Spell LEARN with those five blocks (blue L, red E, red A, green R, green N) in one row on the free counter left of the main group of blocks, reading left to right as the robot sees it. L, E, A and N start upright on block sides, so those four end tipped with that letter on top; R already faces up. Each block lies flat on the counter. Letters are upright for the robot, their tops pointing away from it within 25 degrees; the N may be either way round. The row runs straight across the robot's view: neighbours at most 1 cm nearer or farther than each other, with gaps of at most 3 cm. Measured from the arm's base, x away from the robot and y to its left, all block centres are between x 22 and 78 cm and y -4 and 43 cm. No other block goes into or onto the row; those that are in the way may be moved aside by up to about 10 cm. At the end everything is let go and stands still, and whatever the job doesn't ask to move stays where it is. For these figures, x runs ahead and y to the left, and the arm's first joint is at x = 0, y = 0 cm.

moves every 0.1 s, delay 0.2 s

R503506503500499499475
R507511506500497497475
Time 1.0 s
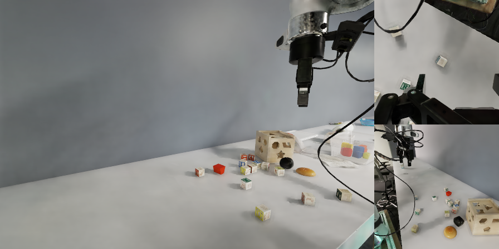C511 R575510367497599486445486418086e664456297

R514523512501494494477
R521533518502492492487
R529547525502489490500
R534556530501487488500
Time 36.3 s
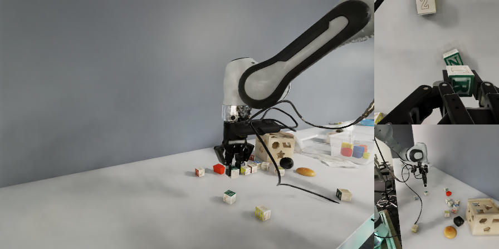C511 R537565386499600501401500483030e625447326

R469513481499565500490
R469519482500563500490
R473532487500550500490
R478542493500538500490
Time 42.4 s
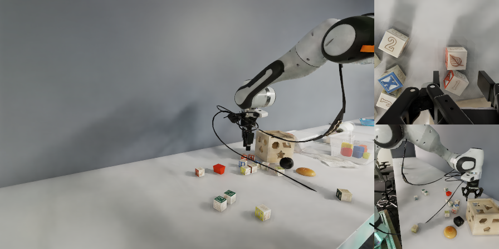C511 R581576481503600502507498600054e614467372

R492502498497501503500
R492503498497501503500
R494503498497500502500
R496503499
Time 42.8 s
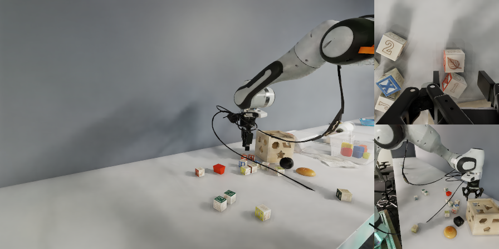C511 R580576481501600501508499600054e613468373

R498502500
hold
hold
hold
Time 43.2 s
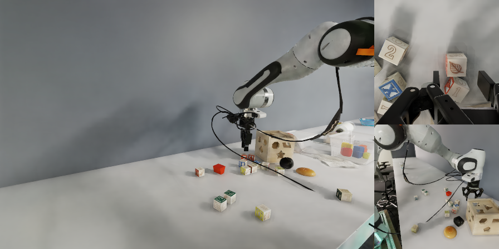C511 R579577481500600499508501600054e613469374

hold
hold
R500505500501500500508
R498511501501501500508
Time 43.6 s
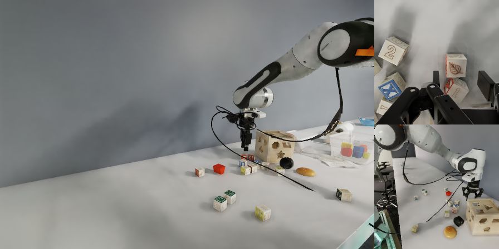C511 R579577481500600499508501600054e613469374

R498519501501501500507
R498526502
R498527503
R499525502
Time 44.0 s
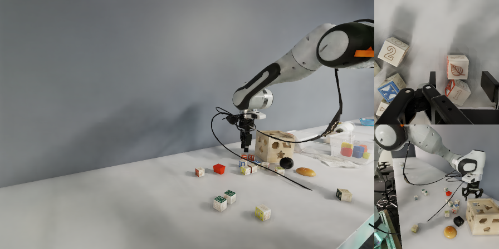C511 R579581481500600498508502600062e612470375

R499520502
R499516501
R499510501
R499506501
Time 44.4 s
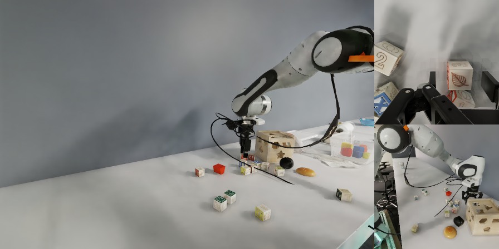C511 R579587481500600498508502600062e611473377

R499503500
hold
hold
hold
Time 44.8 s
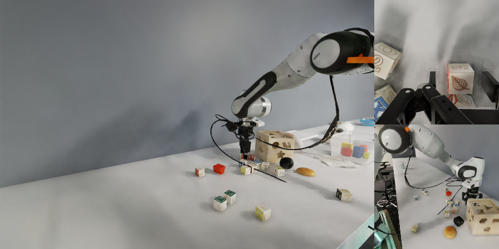C511 R579588481500600498508502600062e611473378

hold
R500501498
R501499498
R501498498
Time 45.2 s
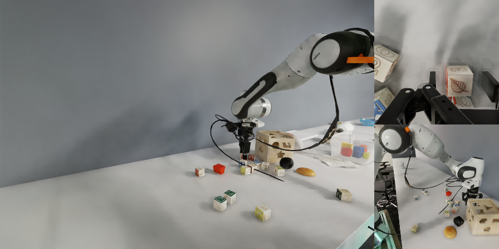C511 R578589482500600500508500600062e611473378

R501497498
R501497498
R500497498
R500498499
